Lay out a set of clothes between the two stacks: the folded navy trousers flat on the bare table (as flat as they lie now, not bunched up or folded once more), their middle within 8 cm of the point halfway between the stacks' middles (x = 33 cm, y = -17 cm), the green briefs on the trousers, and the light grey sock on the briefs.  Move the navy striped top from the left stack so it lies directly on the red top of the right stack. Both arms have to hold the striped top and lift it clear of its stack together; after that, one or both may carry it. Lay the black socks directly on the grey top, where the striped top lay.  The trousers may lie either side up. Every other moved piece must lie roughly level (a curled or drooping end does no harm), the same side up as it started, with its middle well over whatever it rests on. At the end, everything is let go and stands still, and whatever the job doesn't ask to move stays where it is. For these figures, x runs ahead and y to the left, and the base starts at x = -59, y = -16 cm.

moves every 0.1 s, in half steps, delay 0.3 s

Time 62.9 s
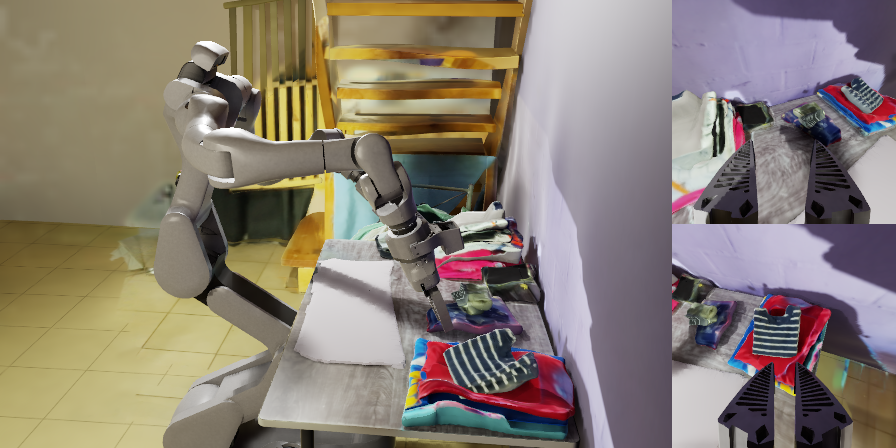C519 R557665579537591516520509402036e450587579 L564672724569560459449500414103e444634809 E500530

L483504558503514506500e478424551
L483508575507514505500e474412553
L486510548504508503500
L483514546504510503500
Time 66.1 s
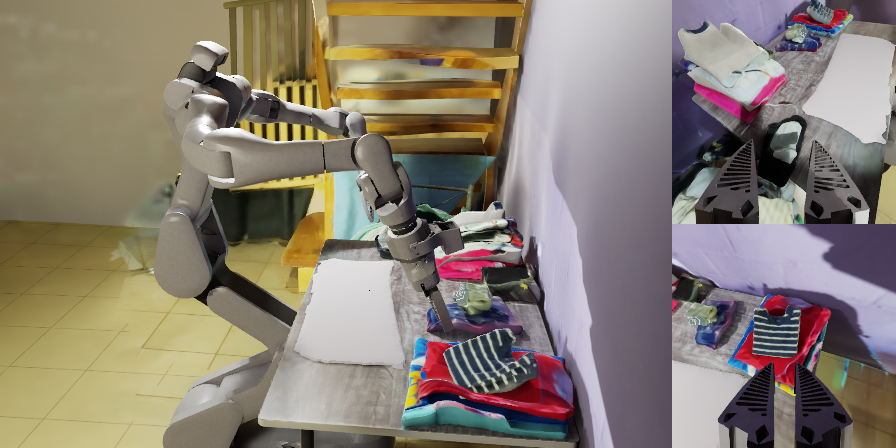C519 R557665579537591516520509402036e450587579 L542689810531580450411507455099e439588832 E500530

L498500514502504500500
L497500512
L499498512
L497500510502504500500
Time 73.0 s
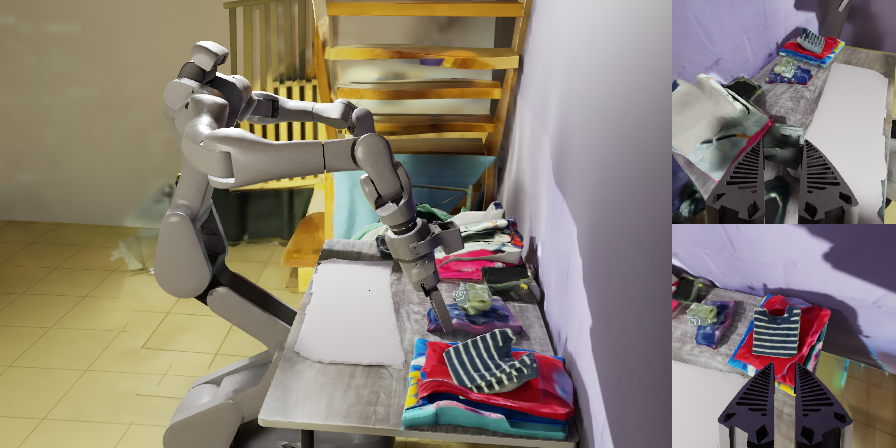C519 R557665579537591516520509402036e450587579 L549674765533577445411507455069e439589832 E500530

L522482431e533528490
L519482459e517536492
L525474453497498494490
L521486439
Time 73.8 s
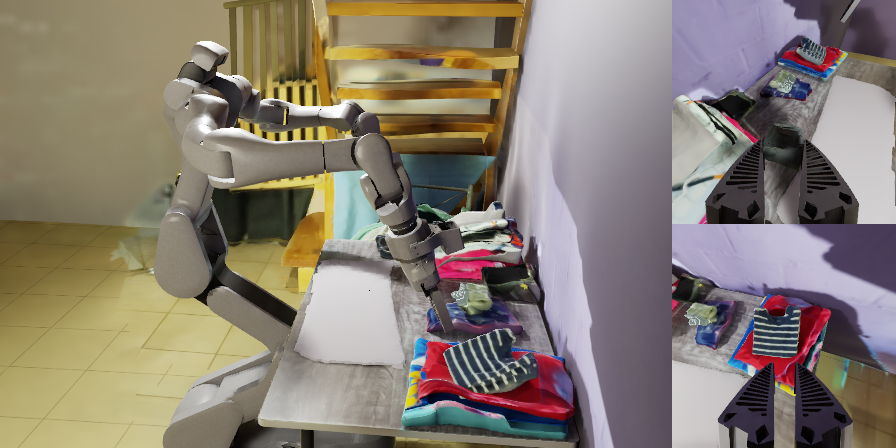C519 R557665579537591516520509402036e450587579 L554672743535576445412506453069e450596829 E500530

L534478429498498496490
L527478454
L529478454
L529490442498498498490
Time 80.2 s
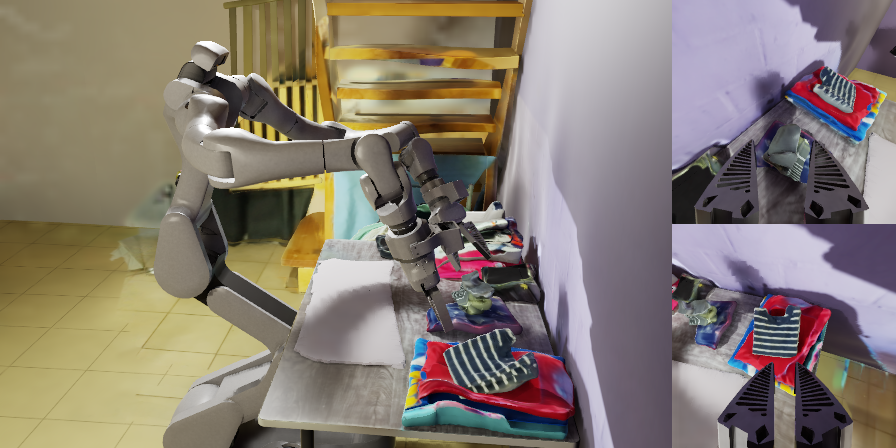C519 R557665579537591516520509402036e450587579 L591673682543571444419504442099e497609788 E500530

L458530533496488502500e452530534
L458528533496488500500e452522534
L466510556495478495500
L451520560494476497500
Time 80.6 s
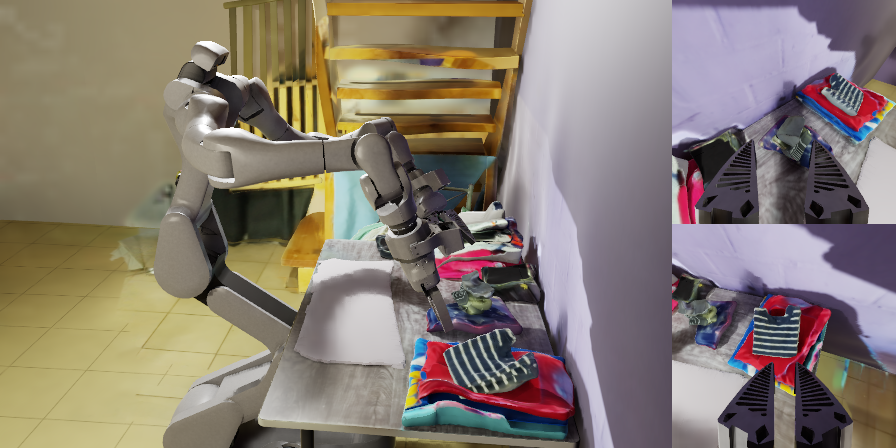C519 R557665579537591516520509402036e450587579 L583671693552568448428502431099e485620796 E500530

L457526529496488502500e449518526
L459524529496488502500e451508530
L466510554496480497500
L453518560494476497500
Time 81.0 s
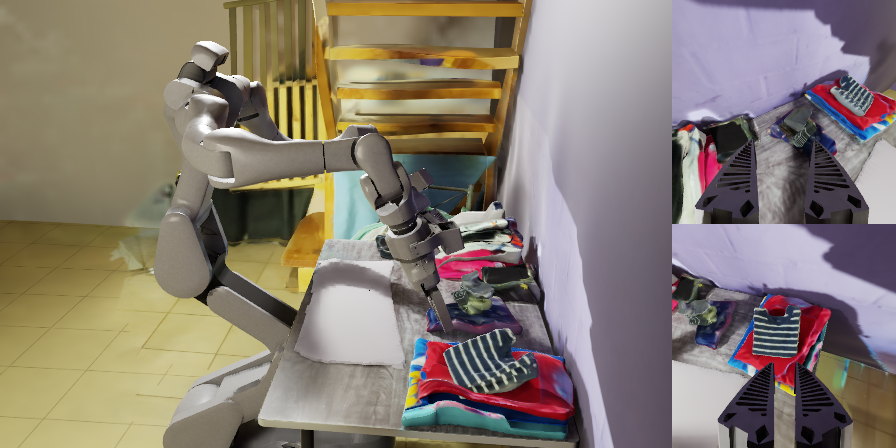C519 R557665579537591516520509402036e450587579 L577672703560565453438501422099e472626803 E500530

L462520533494486501500
L461520531494488501500e445502525
L462514549494482499500e429500529
L453520560494478499500
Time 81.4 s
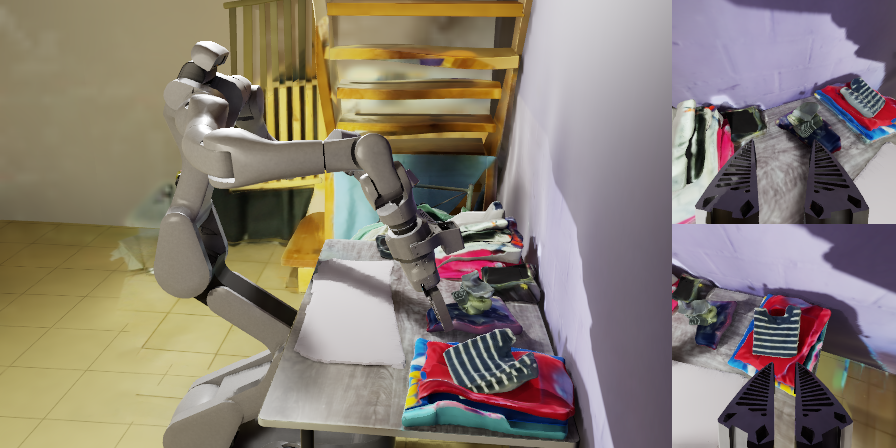C519 R557665579537591516520509402036e450587579 L570674712567562459449499414099e459629808 E500530

L462520537496486500500
L464520539496486500493
L466514554496482498493
L457522560494480501500
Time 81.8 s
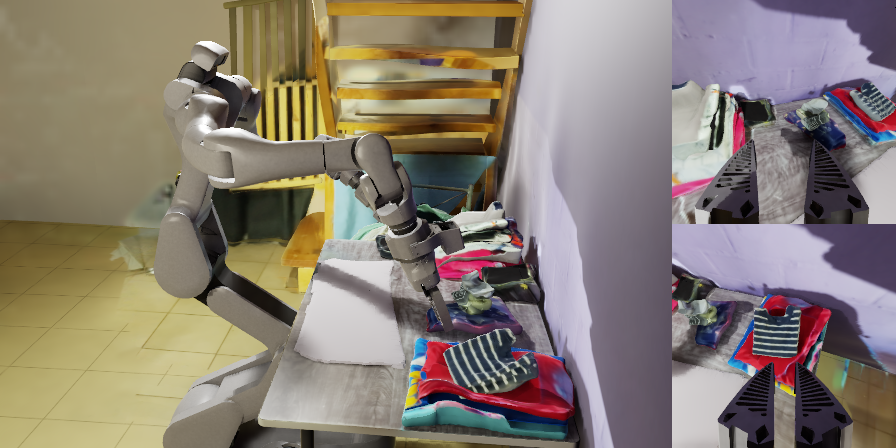C519 R557665579537591516520509402036e450587579 L564676721572559465459496409099e446630812 E500530

L468520538496488502500
L469520540498488502493
L468516556496484500493
L461522563496480500500
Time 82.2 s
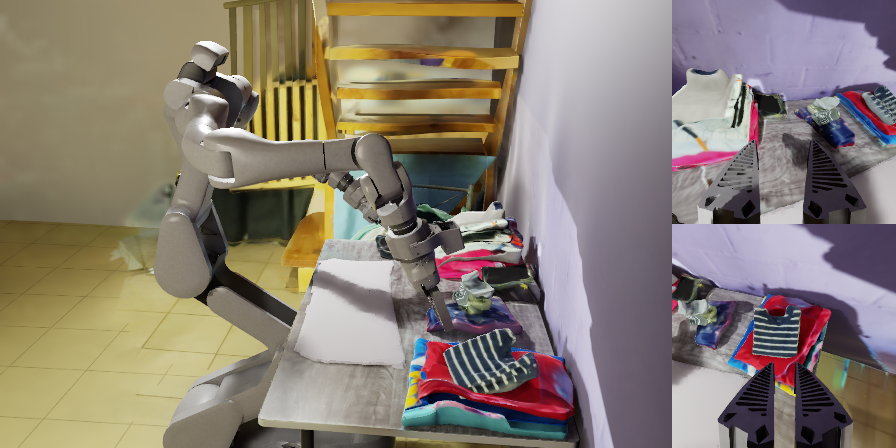C519 R557665579537591516520509402036e450587579 L558678731576558472470493405092e433630814 E500530

L470520538496488502500e445498497
L473520540496490502489
L470520556498486502489
L463526563497484504495
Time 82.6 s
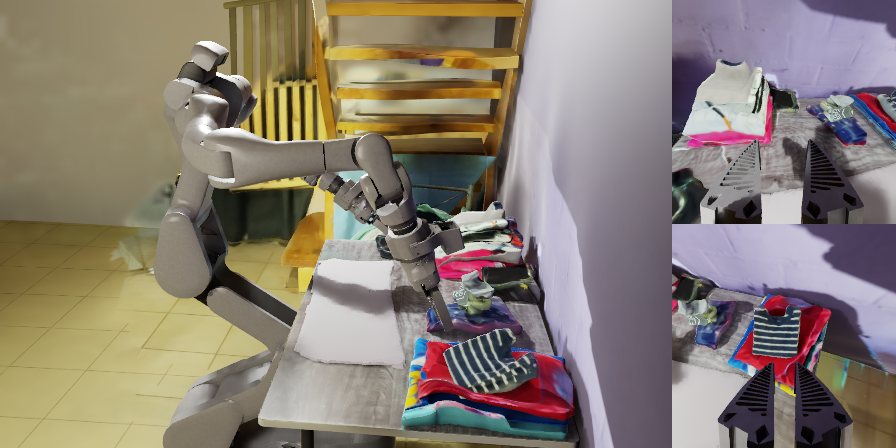C519 R557665579537591516520509402036e450587579 L552681742579557479480491402084e421628816 E500530

L475516539498490502500
L476518539498490502488
L474520553497488504488
L470526566497486504495
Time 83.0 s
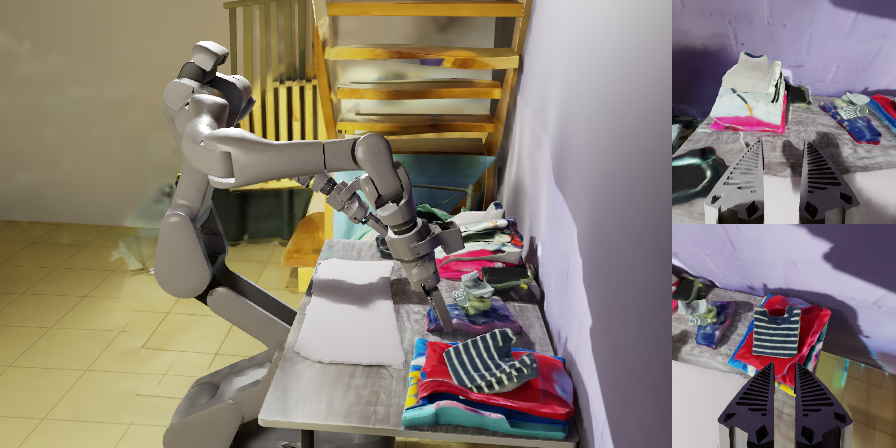C519 R557665579537591516520509402036e450587579 L547685752580558485490489401072e411626815 E500530

L476522539498492504500
L477522541498492504487
L476520553498488504487e460490489
L472524554497488504495e458492487
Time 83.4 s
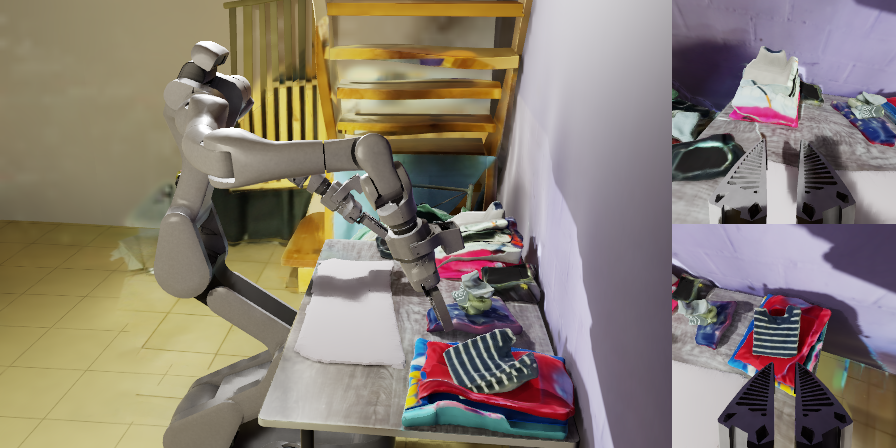C519 R557665579537591516520509402036e450587579 L543688762580560490498487401059e403623815 E500530

L477520545498490502500
L482518538498492502492
L485512530498494502491
L489510524500496502496
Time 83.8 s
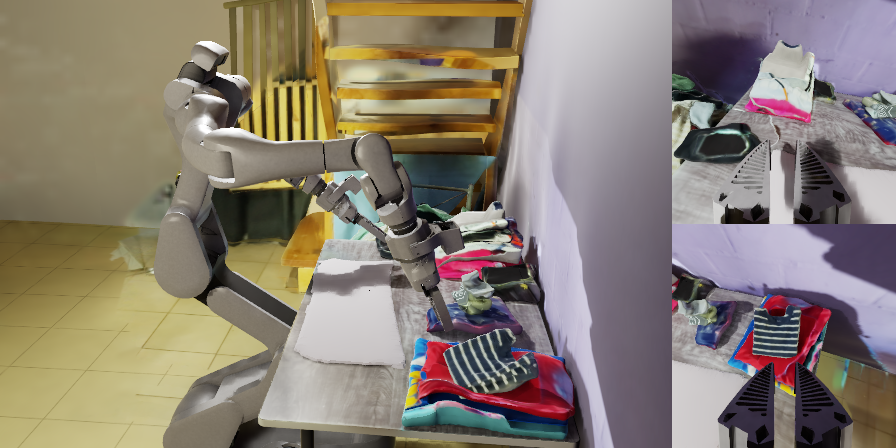C519 R557665579537591516520509402036e450587579 L539691772579561495505486401045e397621814 E500530

L490510517500496502500
L492506515
L494504515498496500500
L495506513
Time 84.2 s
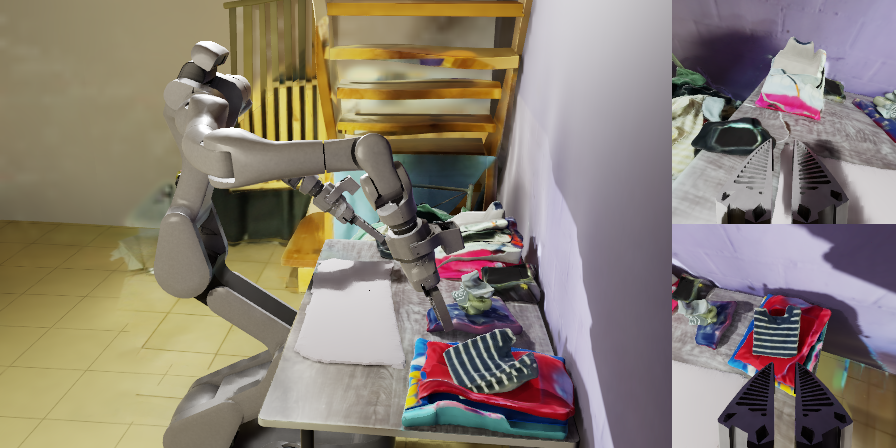C519 R557665579537591516520509402036e450587579 L536694777578562498509485402036e394620813 E500530

L495506511
L495504511500498502500
L495504511
L497504508
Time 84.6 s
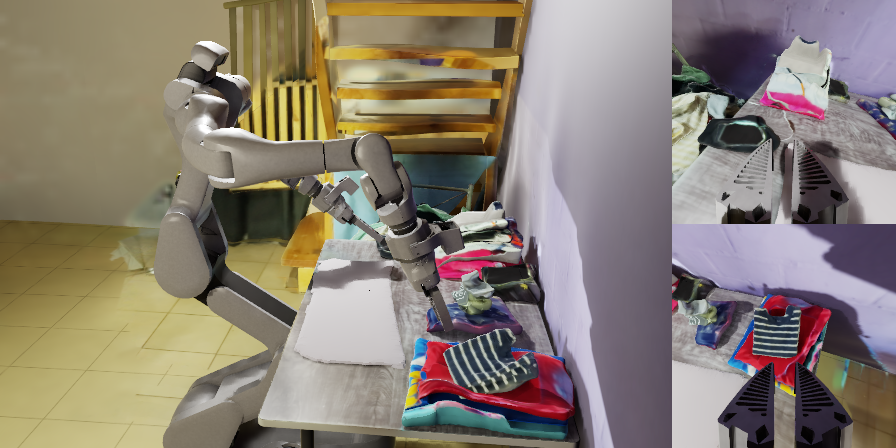C519 R557665579537591516520509402036e450587579 L535695780578563499511485402036e392619813 E500530

L498502504
hold
hold
hold
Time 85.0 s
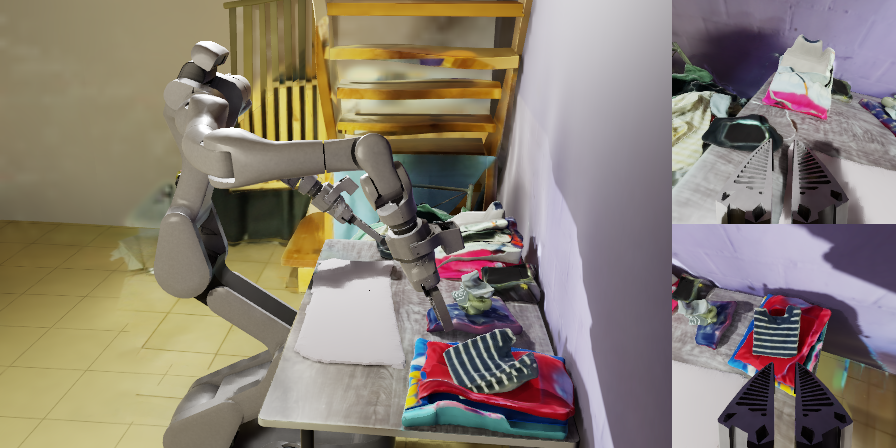C519 R557665579537591516520509402036e450587579 L535695781577563500512485402036e392619813 E500530

L518512502502500498500
L541524503504500498500
L552524500506500497500
L553516502505500495500
L543514503
L532514502504498498500
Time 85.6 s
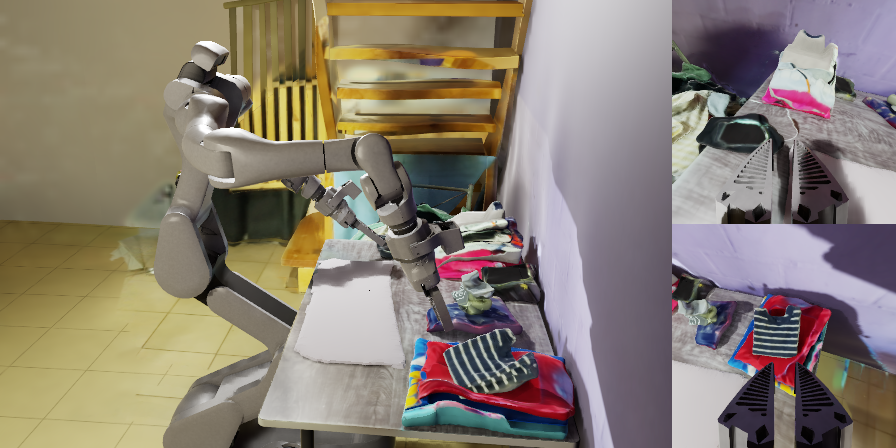C519 R557665579537591516520509402036e450587579 L539699782578563501512486402036e396622812 E500530

L522514499
L518512502
L514510500
L510506497
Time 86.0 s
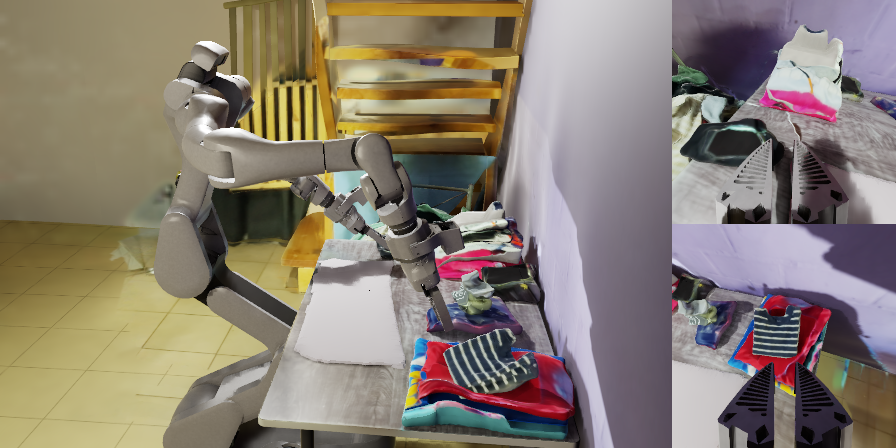C519 R557665579537591516520509402036e450587579 L546703782578562503512489401036e402627812 E500530

L506504497
L504508498
L503510496
L503508496
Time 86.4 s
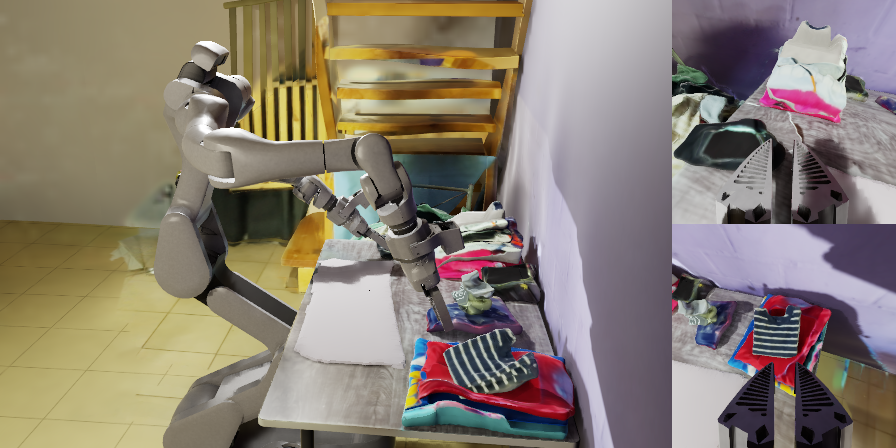C519 R557665579537591516520509402036e450587579 L547705782578562504513489401036e404628811 E500530

L504506498
L504504498500502498465
L502502498500502498465
L500500496500500500485
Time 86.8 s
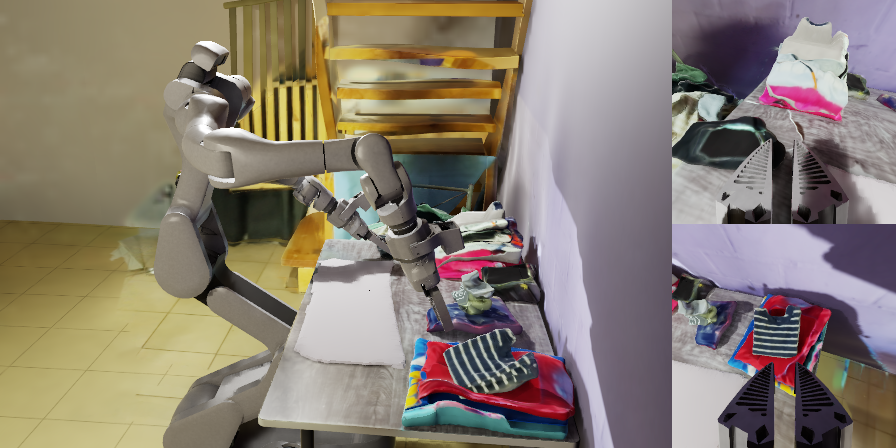C519 R557665579537591516520509402036e450587579 L548707782578562504513489401036e405629811 E500530

L500500498502500500493
L500500498502500500493
L500500498500500500493
hold
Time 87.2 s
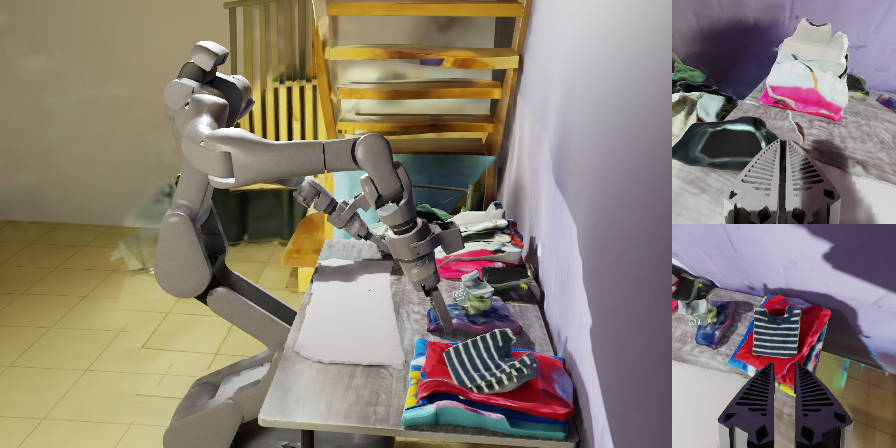C519 R557665579537591516520509402036e450587579 L548708782579561503513489401008e405629811 E500530

hold
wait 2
L495470513
L491440525
L482424536
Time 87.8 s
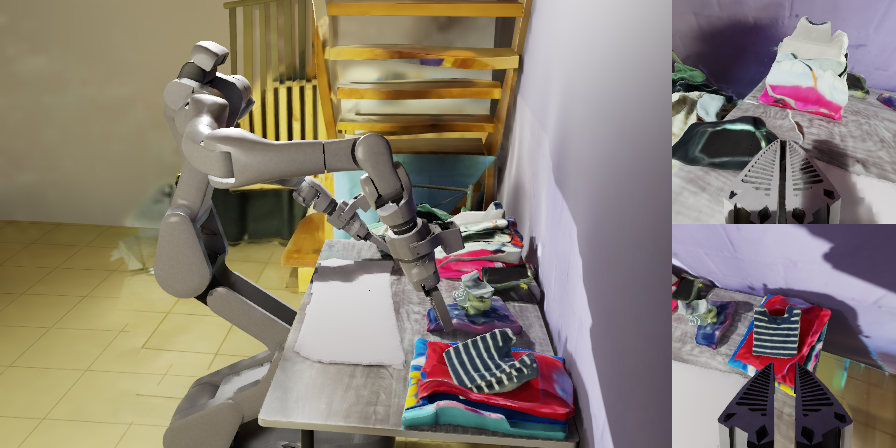C519 R557665579537591516520509402036e450587579 L548708782579561503513489401008e404628811 E500530

L476422537
L476424539
L477426541502504502493
L479432543
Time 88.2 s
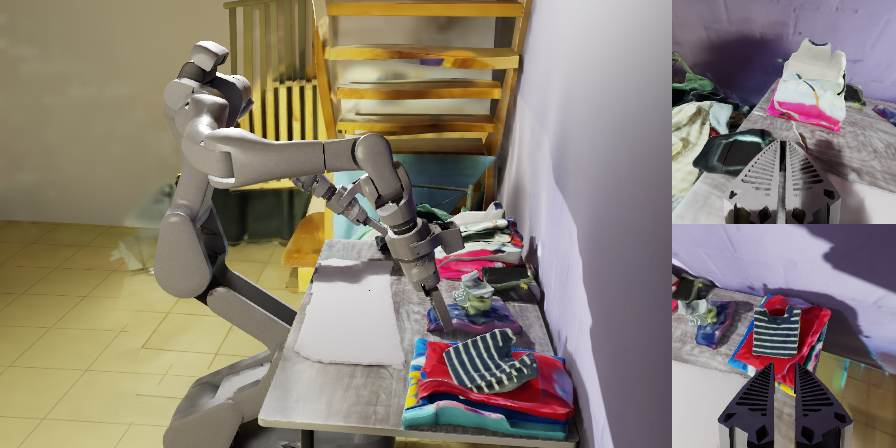C519 R557665579537591516520509402036e450587579 L547694788579561504513489402008e401623814 E500530

L478438539500506504493e475468509
L480442539500506504493
L483444540500506504493
L485446540500506502493
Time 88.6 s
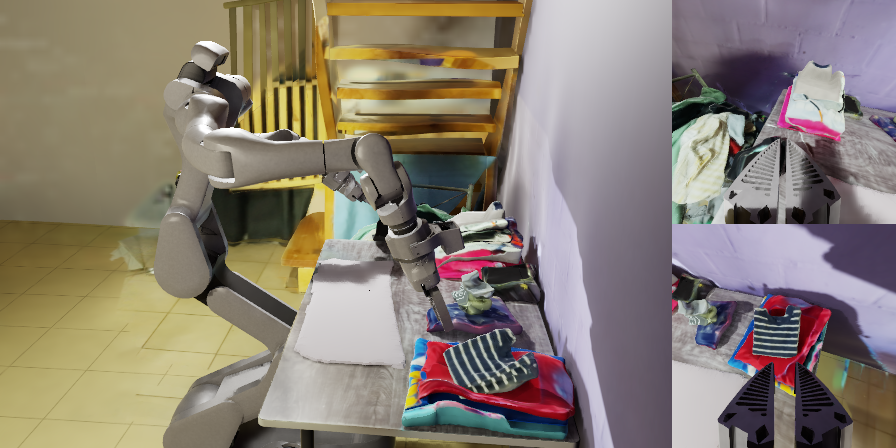C519 R557665579537591516520509402036e450587579 L544678798579561503512490401008e395615817 E500530

L487448542500506502493
L486446536498506504493
L489440529500508504493
L494434517500508502493
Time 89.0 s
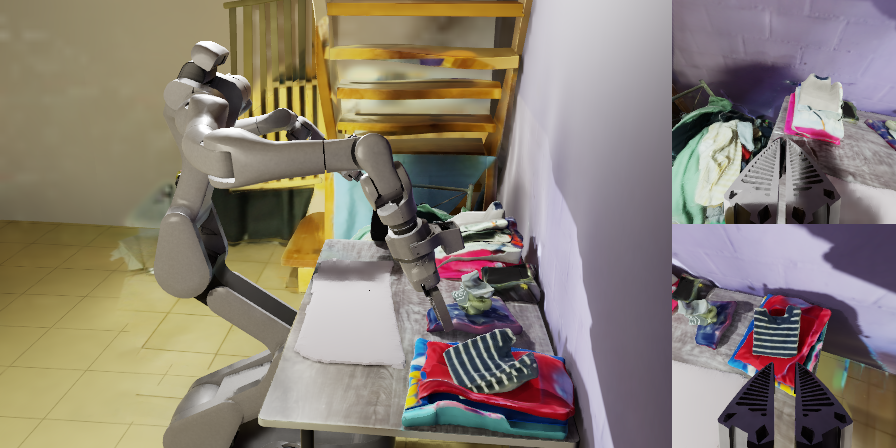C519 R557665579537591516520509402036e450587579 L541665807579561501509490401008e392608819 E500530

L495432509500510502493
L495434507500510502493
L497436504500508502493
L498464502e502456514
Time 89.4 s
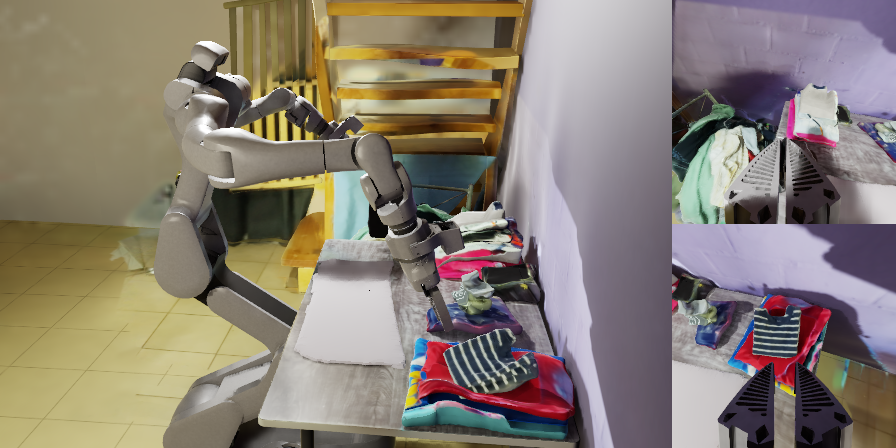C519 R557665579537591516520509402036e450587579 L540651812579562496504489401008e391601822 E500530

L498494502e497470508
L496504498
hold
hold
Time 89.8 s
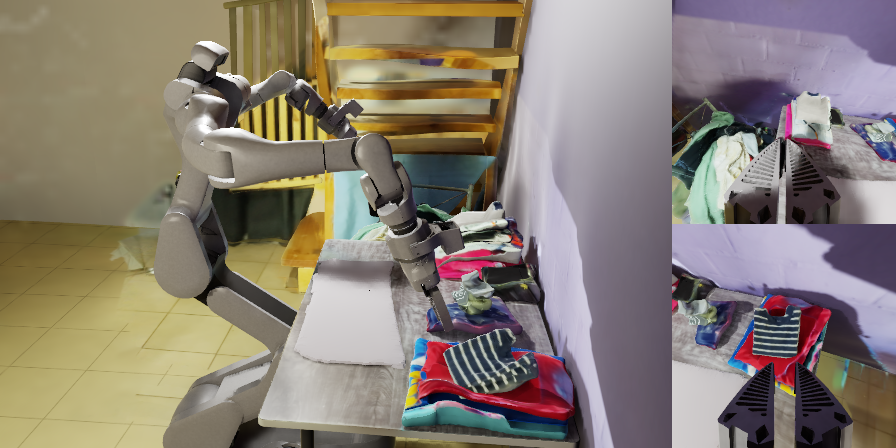C519 R557665579537591516520509402036e450587579 L540640813578562493500490401008e393595825 E500530

hold
hold
hold
hold
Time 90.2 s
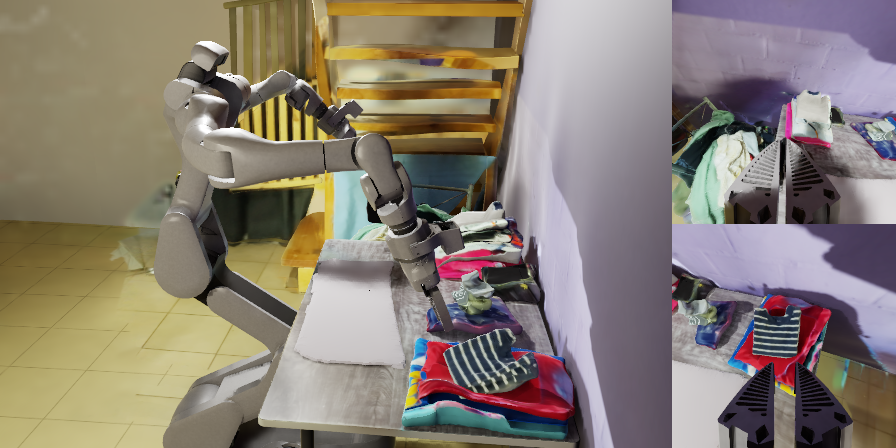C519 R557665579537591516520509402036e450587579 L539641813578563493500490401008e392593825 E500530

hold
hold
hold
hold
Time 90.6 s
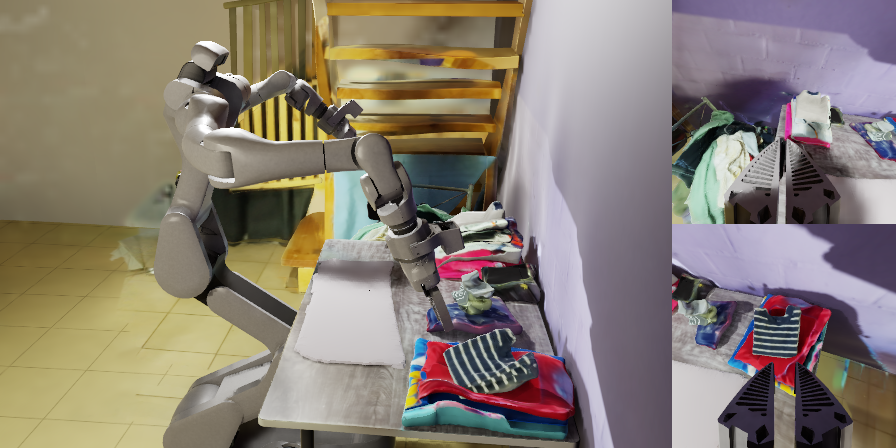C519 R557665579537591516520509402036e450587579 L539641813578563493500490401008e392593825 E500530

hold
hold
L526486499500504496493
L554470498499508490494
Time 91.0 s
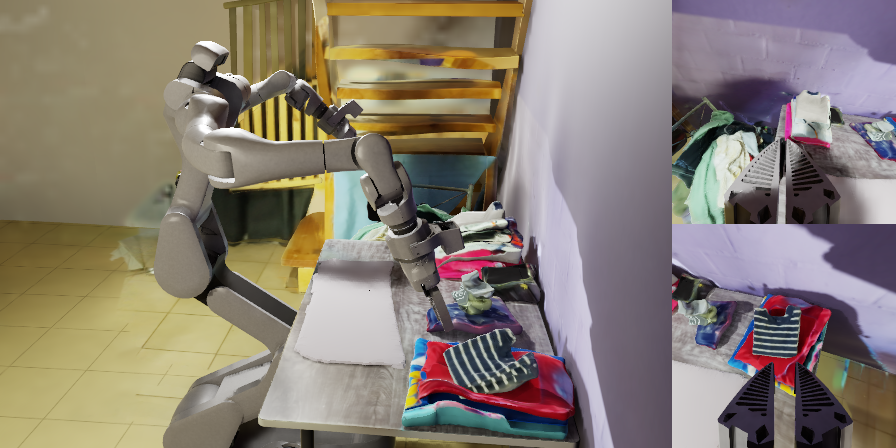C519 R557665579537591516520509402036e450587579 L539641813578563493500490401008e393593825 E500530

L548474498501506492494
L548472496501506492494e530486515
L558468495499506490494e536484516
L564466496499508488494
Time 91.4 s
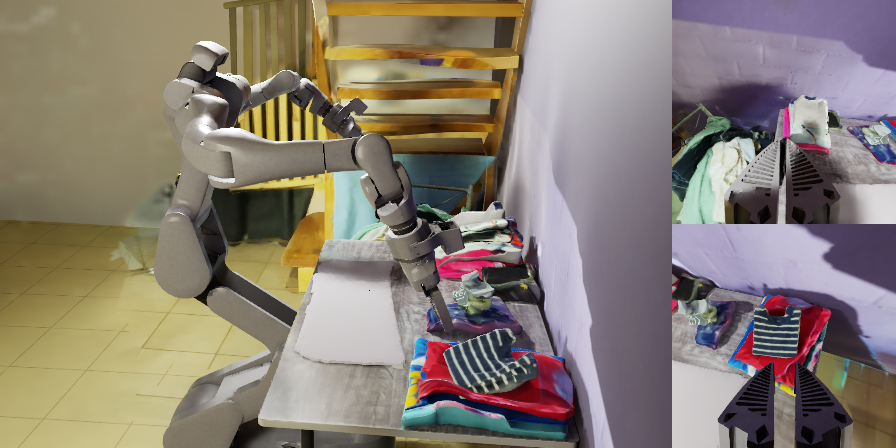C519 R557665579537591516520509402036e450587579 L545637812580560490496489401007e396593827 E500530

L544476499501506492494
L546476497501504492494
L560474495499506492494
L570468496499506490494
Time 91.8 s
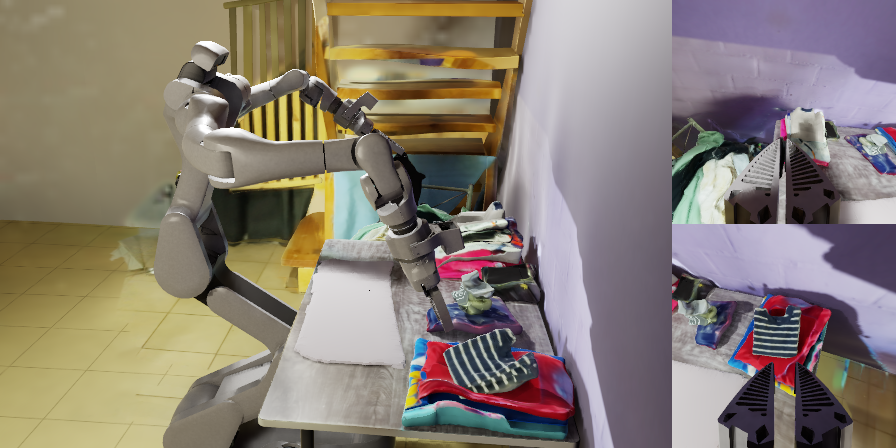C519 R557665579537591516520509402036e450587579 L556631811583554486491489401007e403591830 E500530

L546478498501504494494
L548486496501502494494
L564492496501502494494
L570490496501504494494
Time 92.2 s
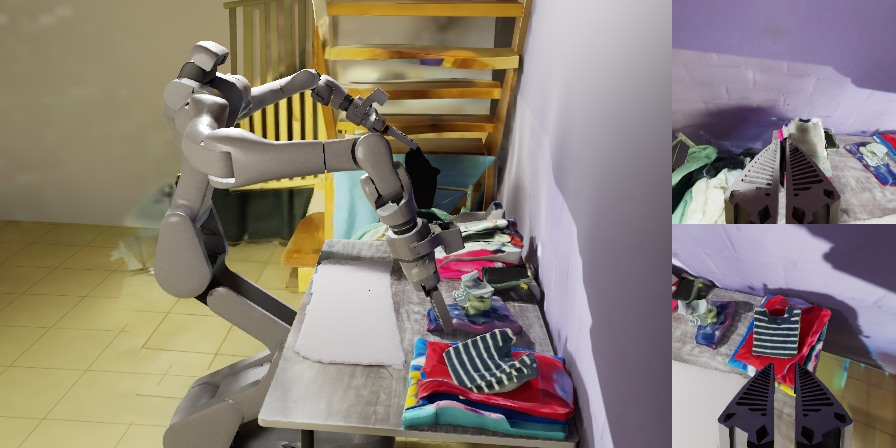C519 R557665579537591516520509402036e450587579 L566626810585550483486489402007e411589832 E500530

L570494496
L574504495
L566504494
L563504490
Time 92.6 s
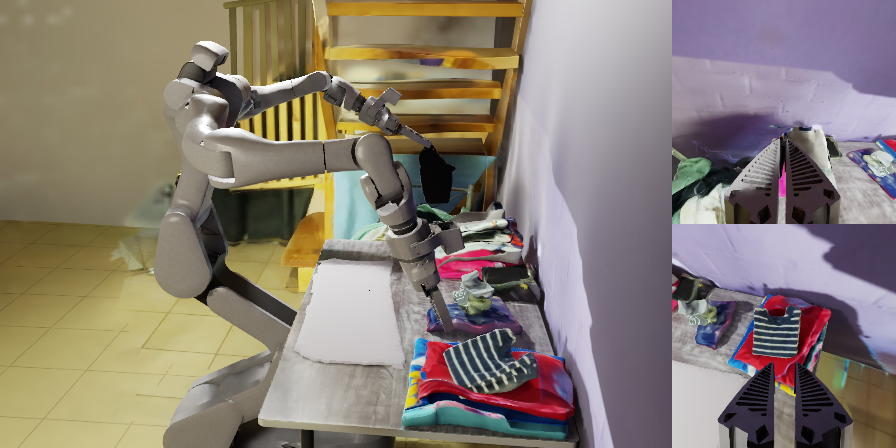C519 R557665579537591516520509402036e450587579 L578626809586547481484489402007e421585833 E500530

L569510488e566480492
L561506491e557486491
L543488471
L528496446
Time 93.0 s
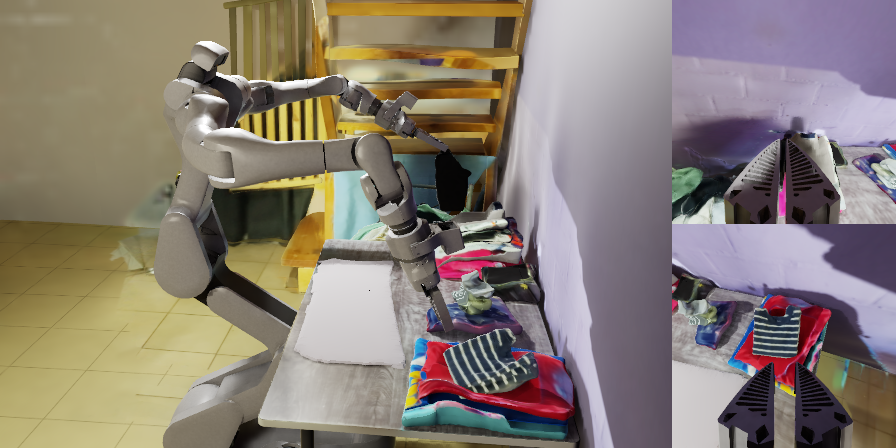C519 R557665579537591516520509402036e450587579 L591630807586547480484489402007e433580833 E500530

L514508448
L502506447e510516499
L492510436e506526499
L495496442
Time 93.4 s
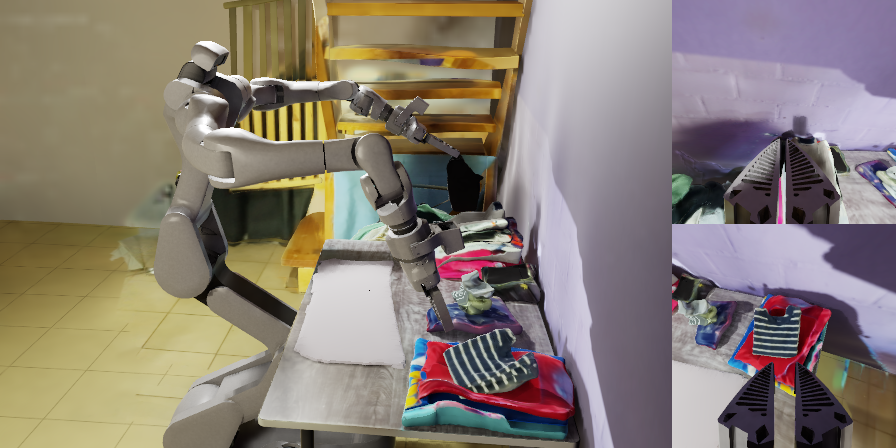C519 R557665579537591516520509402036e450587579 L598631800586547481484489402007e441578832 E500530

L497504444
L495522438
L494518446e512530499
L496522452e514540498
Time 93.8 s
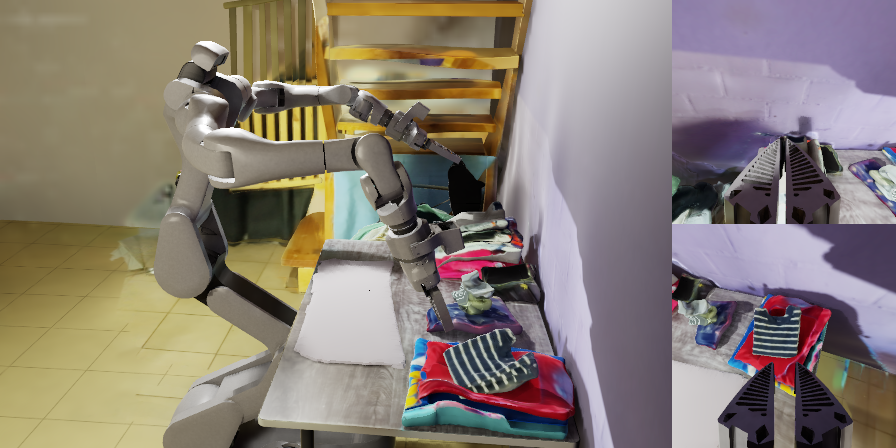C519 R557665579537591516520509402036e450587579 L597634789586547481484489402007e443581832 E500530

L502522447500500500494
L503516455
L503518459e517542494
L500536454500500500494e517568492
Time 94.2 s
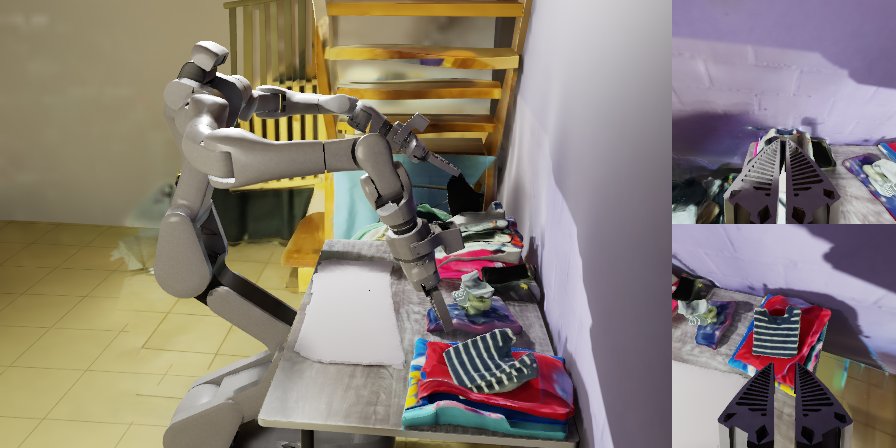C519 R557665579537591516520509402036e450587579 L595642778586548481484489402007e446585831 E500530

L503526455
L507520459500500500494
L503538455e520558483
L505524461e514558484
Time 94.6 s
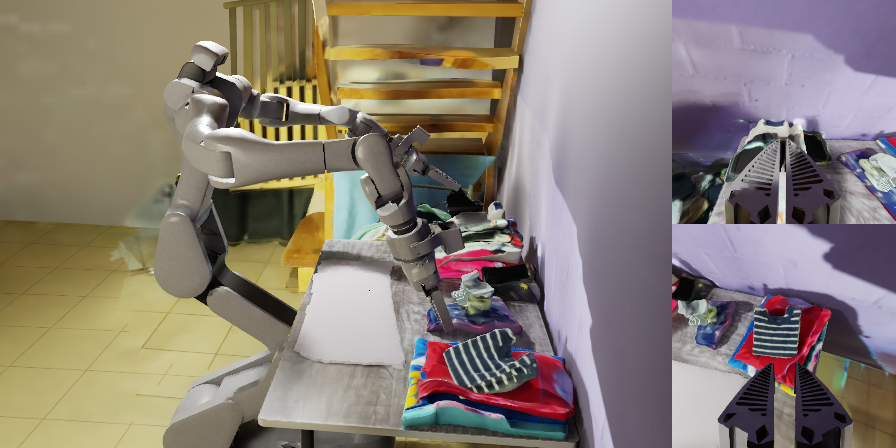C519 R557665579537591516520509402036e450587579 L595650769585549481484489402007e450592829 E500530

L499532456500500502494
L499536458
L502526464
L503516477
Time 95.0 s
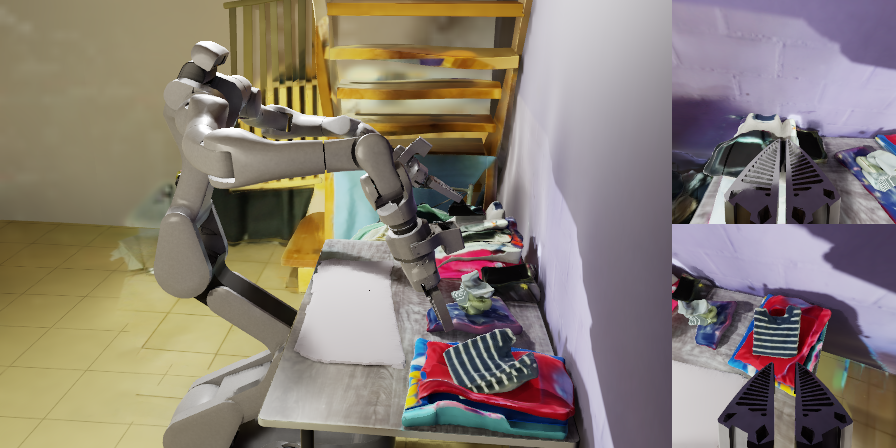C519 R557665579537591516520509402036e450587579 L595658762584550481484489402007e453601827 E500530

L502514482500500500494
L502516482
L500516486
L501512488
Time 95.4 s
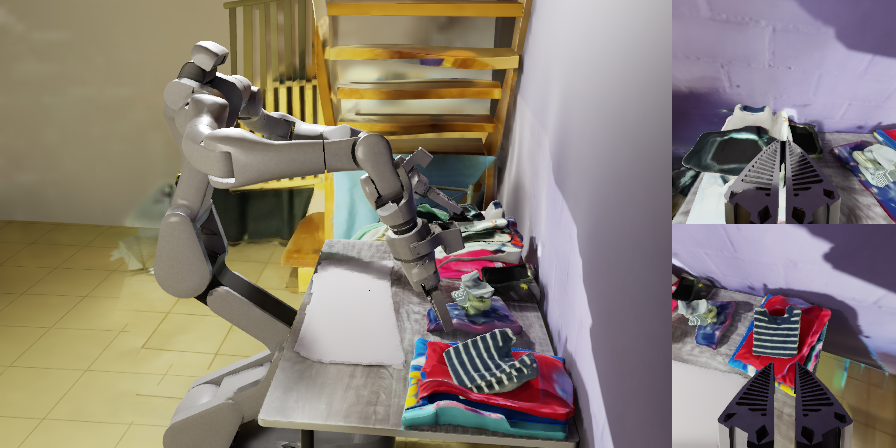C519 R557665579537591516520509402036e450587579 L594663755584551481484489402007e456607824 E500530

L501510492500500502494
L503508494
L501510494
L499512492
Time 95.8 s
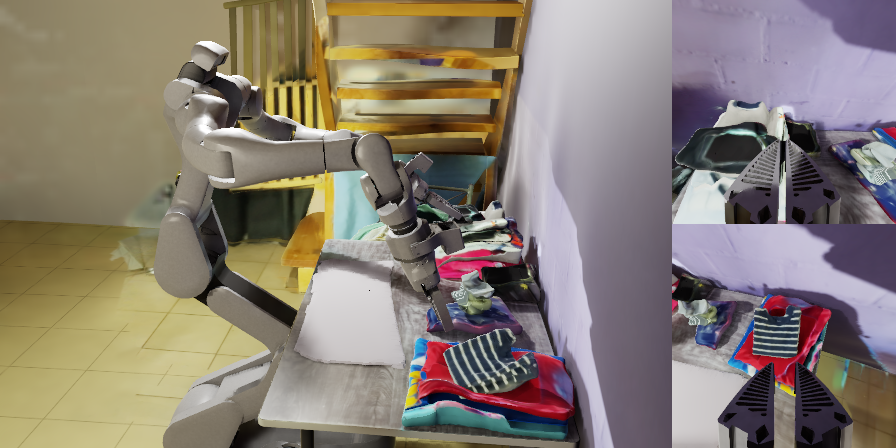C519 R557665579537591516520509402036e450587579 L594666752583551481484489402007e457609823 E500530

L499510494
L500508496
L502504498502498500530
L502502500502498500530
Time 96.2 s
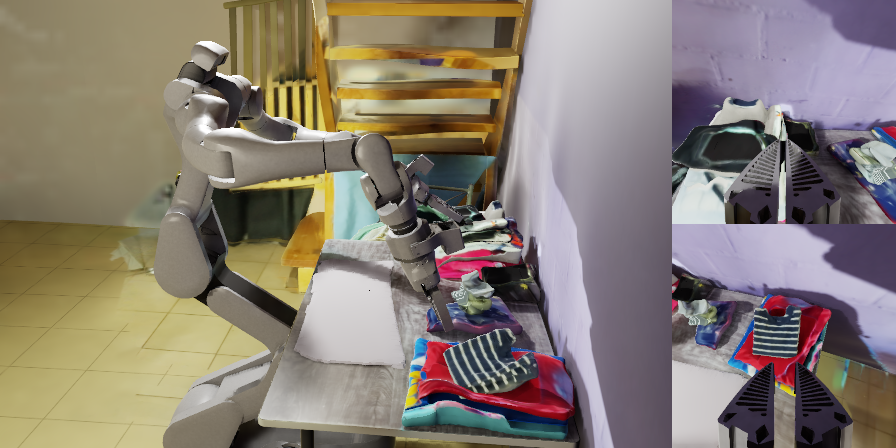C519 R557665579537591516520509402036e450587579 L594668750583552480484489402007e458610822 E500530

L502498500502500500522
L500500502
hold
hold
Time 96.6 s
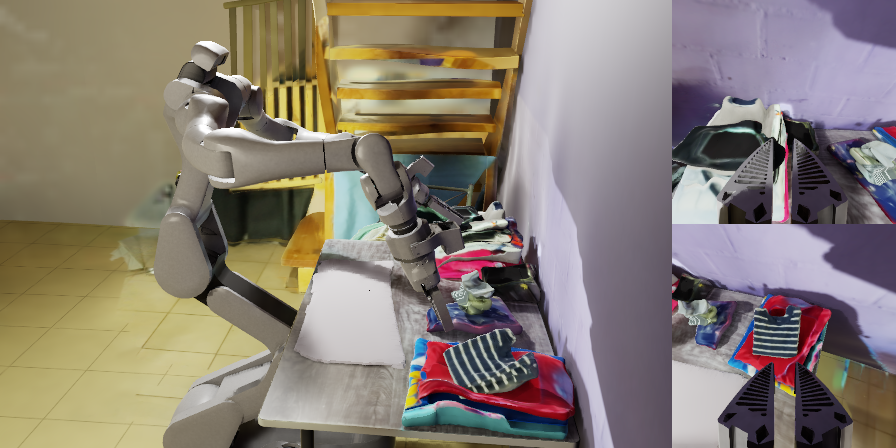C519 R557665579537591516520509402036e450587579 L594669749583552481484489402034e459611821 E500530

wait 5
L482478500
L464456502
L445446498500502500506
L433450496502502502506
L424468491504504502524
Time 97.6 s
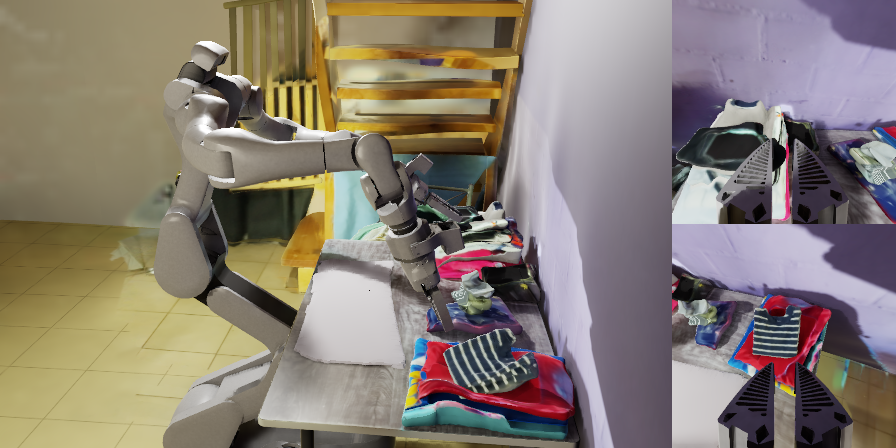C519 R557665579537591516520509402036e450587579 L593665750583552481485490402035e457609822 E500530

L424484485506508501521
L430498484504508503511e457492513
L432498484504506502525e457502509
L432500484504506502524
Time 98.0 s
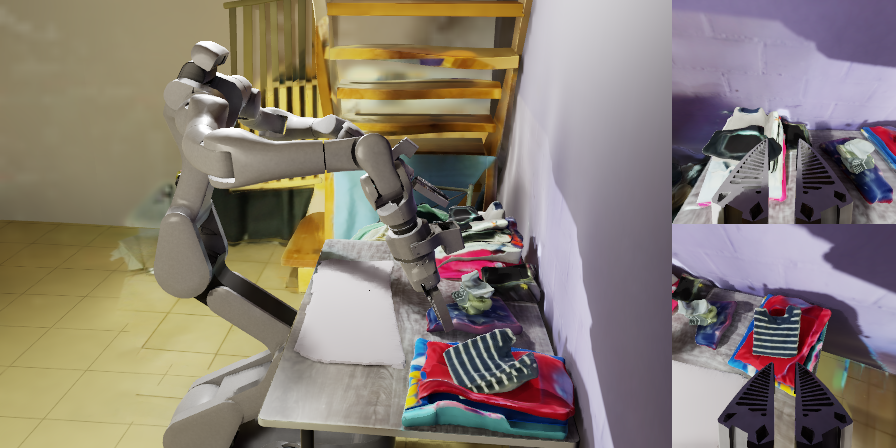C519 R557665579537591516520509402036e450587579 L581654750584551481483492402054e450602827 E500530

L438502485504506502513
L450504488504504502500
L461504491504504502518
L469498494502504502517
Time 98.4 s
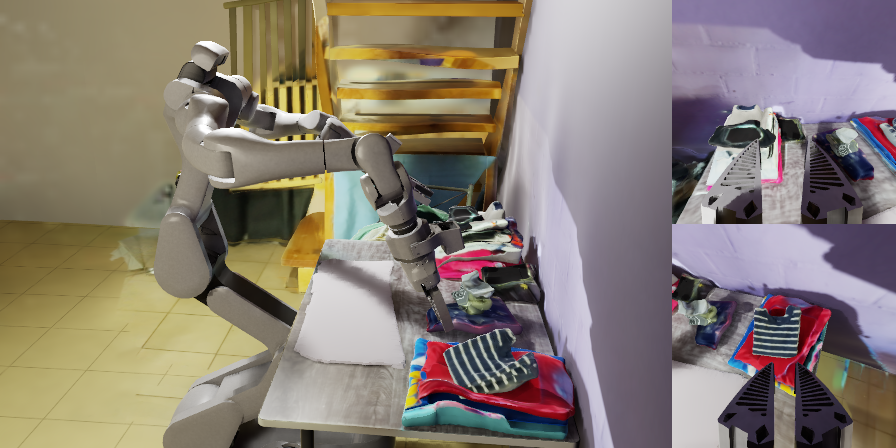C519 R557665579537591516520509402036e450587579 L569651747583551479478495402082e442601829 E500530

L475500495502502502509
L477502493
L481498494
L485498496
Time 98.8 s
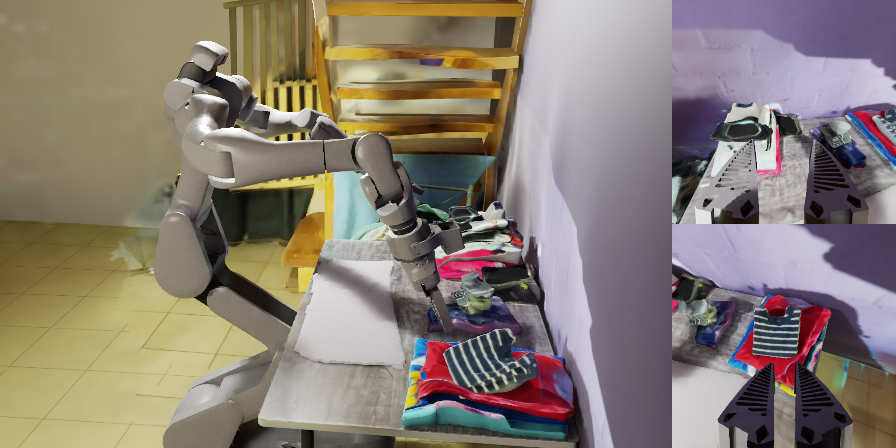C519 R557665579537591516520509402036e450587579 L562650746583552479476498403099e438600830 E500530

L485500496500502500500
L485500496
L485500494
L491498495
